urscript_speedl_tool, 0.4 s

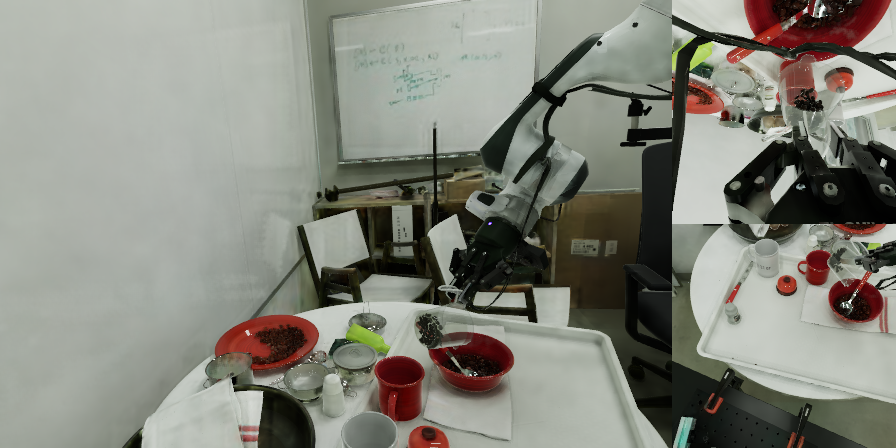R 210 319 677, -66 66 -35, 47 0 -88, 24. Camera 520, -2 24 97, 100 7 0

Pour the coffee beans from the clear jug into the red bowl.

speedl(in_tool([0.040, 0.000, -0.024, 0.01, -0.36, 0.00]), a=5)
rq_move(254)
